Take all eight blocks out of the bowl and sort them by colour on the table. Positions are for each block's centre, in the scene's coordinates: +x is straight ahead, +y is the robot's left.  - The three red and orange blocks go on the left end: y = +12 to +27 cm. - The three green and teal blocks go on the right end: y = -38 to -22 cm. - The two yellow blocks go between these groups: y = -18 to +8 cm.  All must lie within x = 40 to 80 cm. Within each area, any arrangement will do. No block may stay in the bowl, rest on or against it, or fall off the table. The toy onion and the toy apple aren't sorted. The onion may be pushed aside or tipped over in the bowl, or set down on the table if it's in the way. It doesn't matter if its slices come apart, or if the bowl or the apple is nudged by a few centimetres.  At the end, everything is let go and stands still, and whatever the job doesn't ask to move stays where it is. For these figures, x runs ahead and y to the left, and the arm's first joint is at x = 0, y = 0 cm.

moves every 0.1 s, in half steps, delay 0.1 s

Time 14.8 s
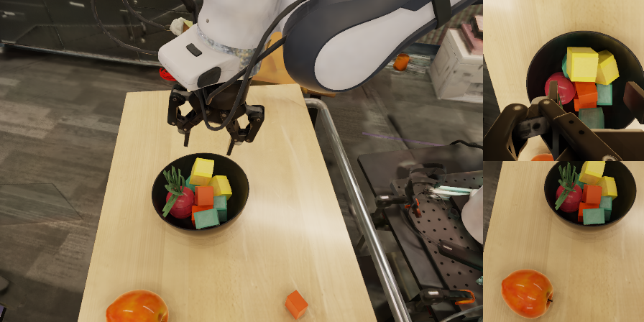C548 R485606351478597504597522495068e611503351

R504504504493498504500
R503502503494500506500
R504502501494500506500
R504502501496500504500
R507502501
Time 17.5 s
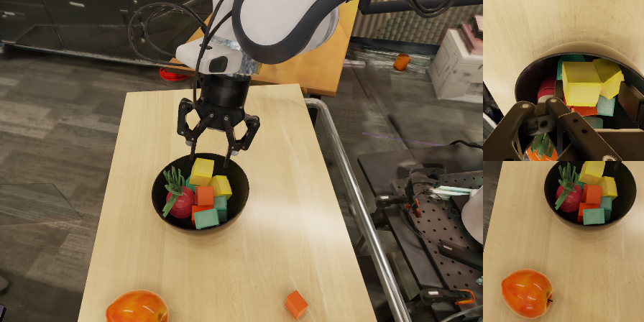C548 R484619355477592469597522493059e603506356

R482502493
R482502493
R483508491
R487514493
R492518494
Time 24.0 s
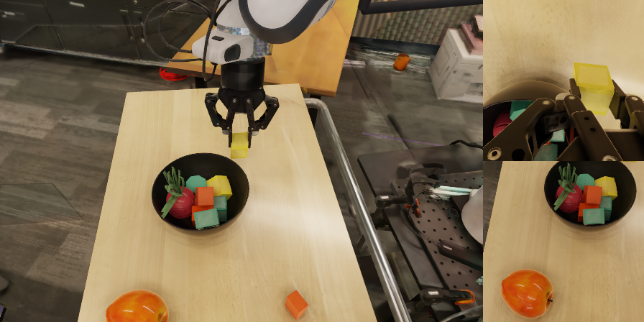C548 R499623368497596474600503501033e604506359

R504552507503498494490
R500536503
R497524503
R496516501
R499510501501498501516
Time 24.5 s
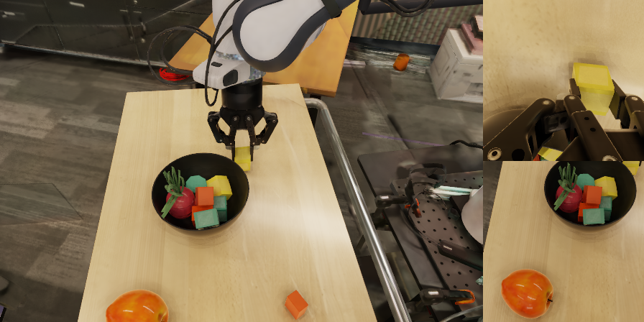C548 R500632369501597475600499501033e599509360

R499508501501498501516
R499508501501498501516
R500506500501498501509
R500478508
R500448514
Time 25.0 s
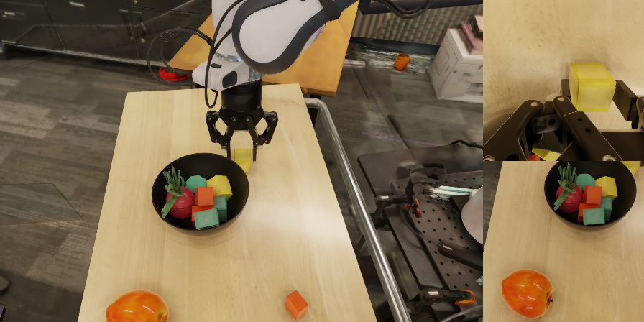C548 R499633370501597475600500501048e599509360

R497420500508498500500
R499398482513496499500
R497396458517496497506
R499402439517496497506
R499416431518496496508
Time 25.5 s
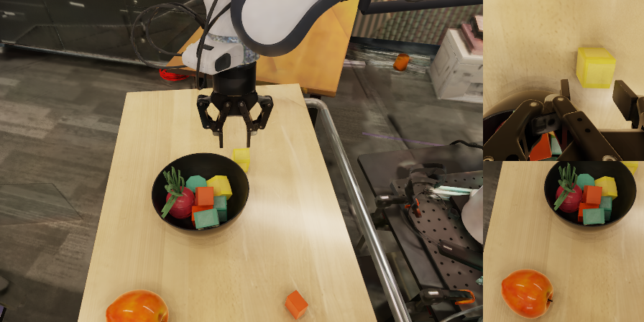C548 R495621368499598482600502505052e602507358

R500426429518496496500
R499434431520498494506
R498436432520498494500
R496436434521498496506
R493436433523498494500
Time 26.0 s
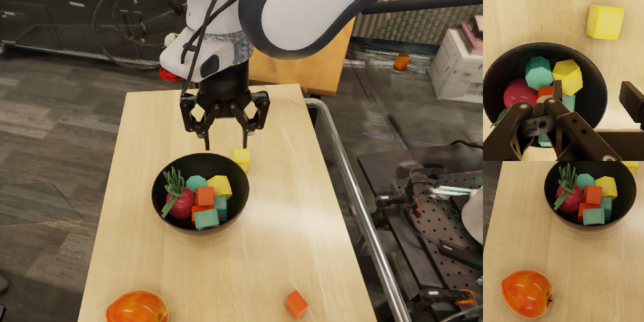C548 R492609355500600495599501510061e605505353

R493436433523498494500
R492436435524498496500
R489438435524498496500
R486442435524498496500
R482452431521498496500
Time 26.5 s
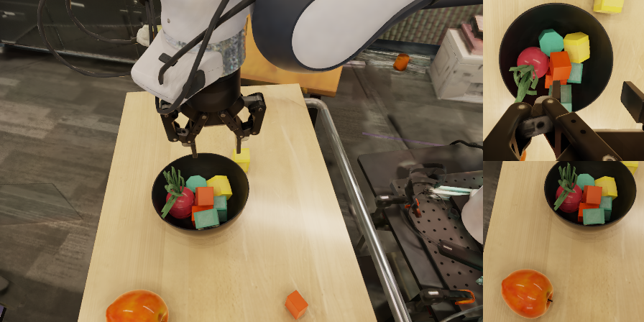C548 R489598341500599510599499515064e605505349

R479460428521498496500
R478488429521500496500
R478512432523500494500
R482540450520500494500
R486552469518502496500
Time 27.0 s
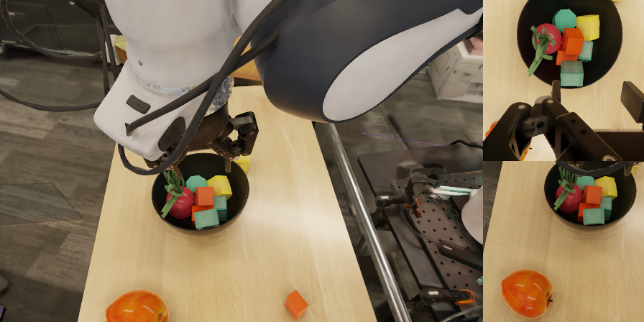C548 R486594327499597523598497519064e600508344

R490552484516502496500
R496532496510504496500
R497522497507504499500
R499516501506504500500
R500514500506502500500
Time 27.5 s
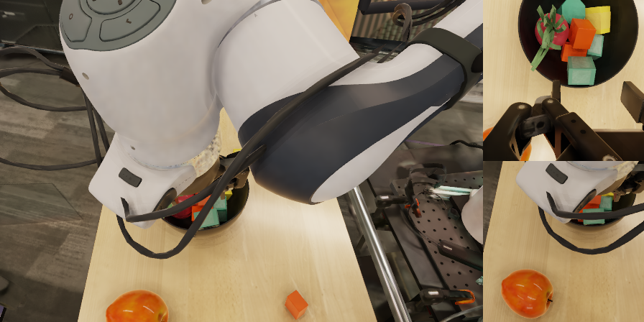C548 R484603324500595531598493520064e594512341

R501516499
R501518499504502501500
R501518499
R501518499504502501500
R503516500
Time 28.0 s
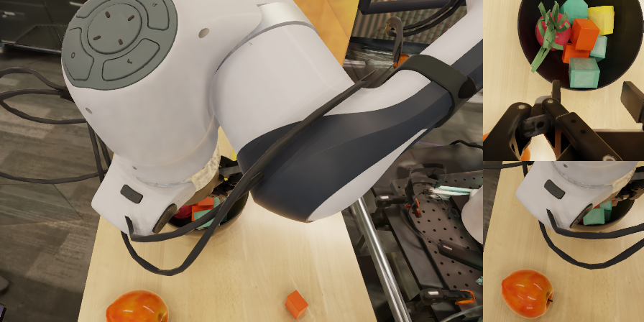C548 R484607324501594533598492520064e592513340

R504510501
R504506501
R504500501
R506498500
R506498500
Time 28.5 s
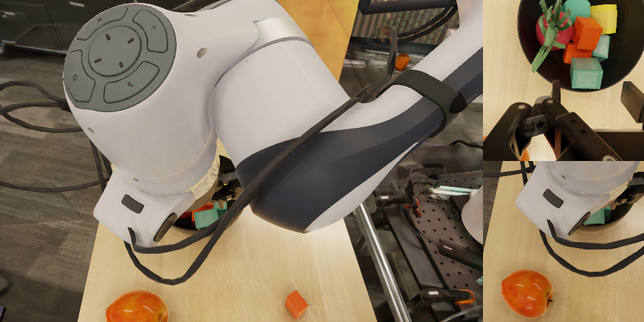C548 R483609324501594534597492521064e591514340

R506498500
R506498500
R506498500
R507498501
R506498503
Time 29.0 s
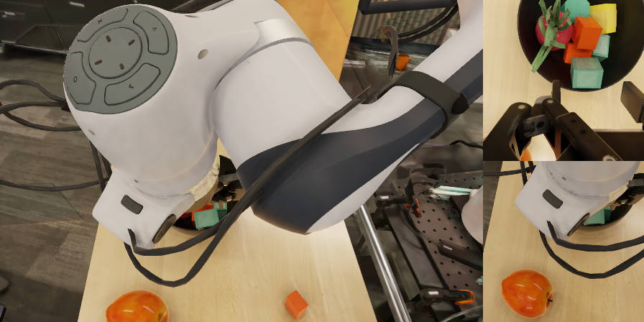C548 R483609324500594534598492519064e591514340

R506498503
R504498504
R504498504
R503496503
R503498503
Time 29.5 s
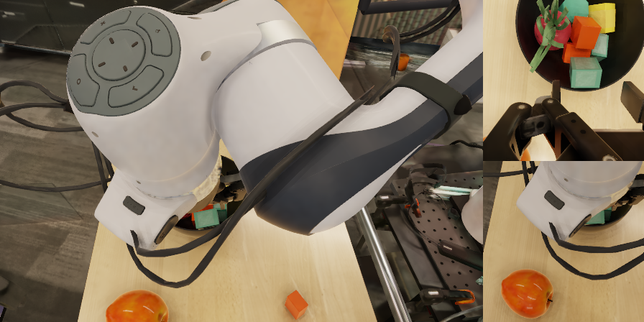C548 R484609324501594535598492519064e592514340

hold
hold
hold
hold
hold
R499520507500500500489
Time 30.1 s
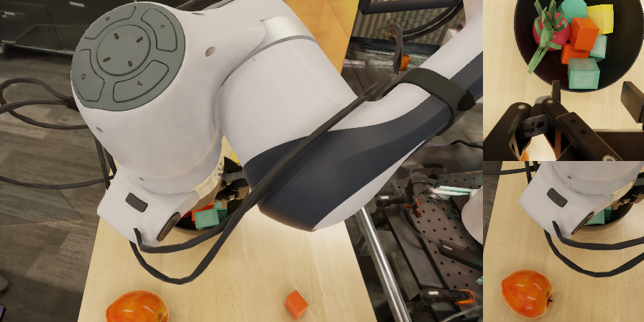C548 R484609324500594534598493519064e592513340

R500538514501500501489
R498548518503500500492
R498550518
R497540514
R493532510
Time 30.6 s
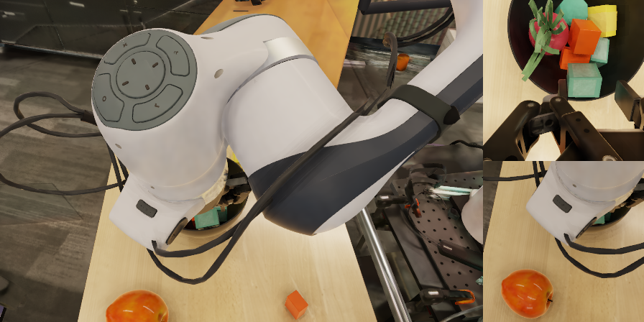C548 R485614326500594535598493520053e592513341

R493522507
R491514503
R491510503
R490510501
R491510503
R491510503
R491520506
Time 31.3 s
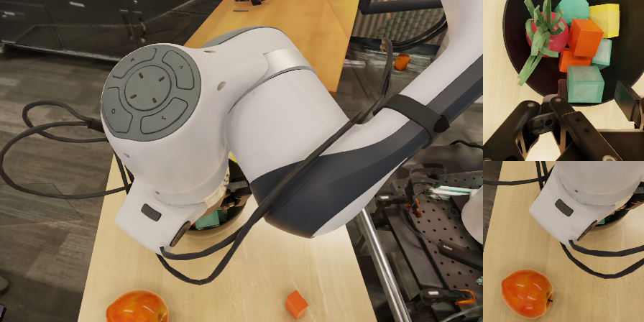C548 R485617327500594535598493520053e591514341

R491526508
R493530510
R496532510
R499530510
R500528511
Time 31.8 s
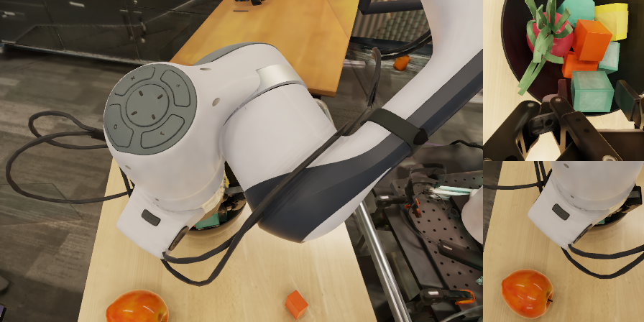C548 R484622329500594535598492519053e589515341

R500522511
R500518508
R499512507500502500460
R500508506500500500460
R500504503500500500460
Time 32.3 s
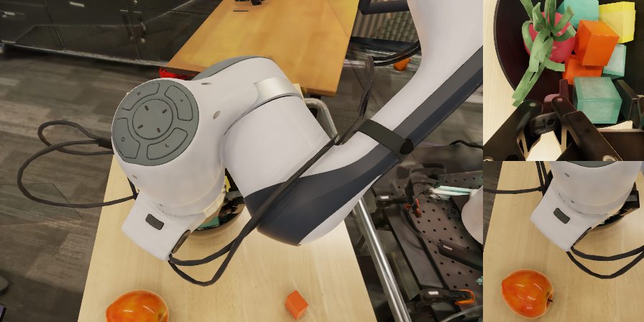C548 R484626330501594535598492519045e588516341

R500502503500500500460
R500500503500500500463
R500500503500500500463
R501480499500500500463
R501462496
R503424494496506501490
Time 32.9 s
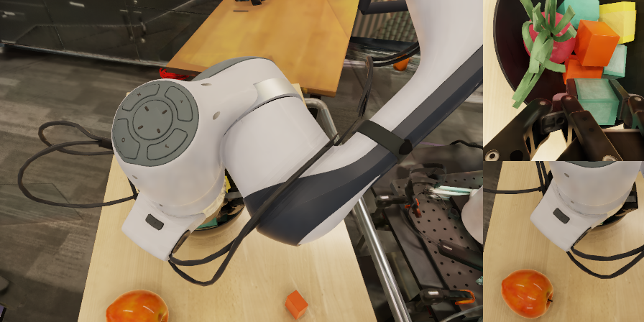C548 R484626330500594535598492519037e589516341

R506388492491512503490
R514370509489520503490
R524368524484524501490
R532398550483526500490
R538428567482524498490
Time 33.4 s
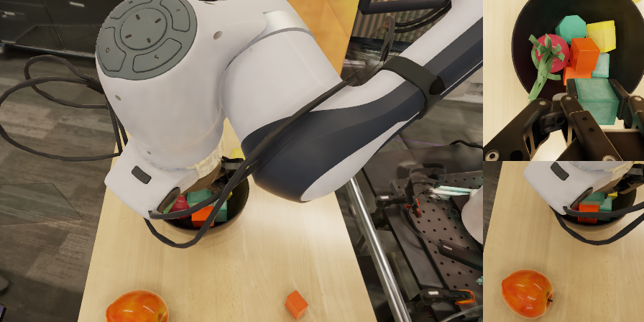C548 R483609333499595532599498511037e594512343

R541462578482524498490
R548486582482522498490
R546500581480520500490
R545504577480520503490
R542504571479518504490
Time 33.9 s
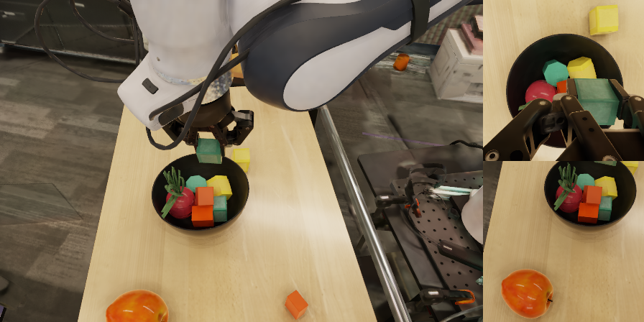C548 R487604350502597524600500493037e601508349

R538502558482516504490
R534500545482512504490
R525496523486506503490
R523496514487504501490
R520494509487502501490
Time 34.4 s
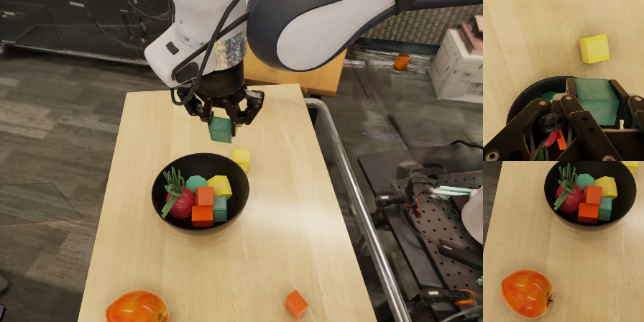C548 R491606363502599517598502482037e605506352

R517494509489502503490
R515494510489502503490
R515494510489502503490
R516494507490502501490
R514494506490500501490
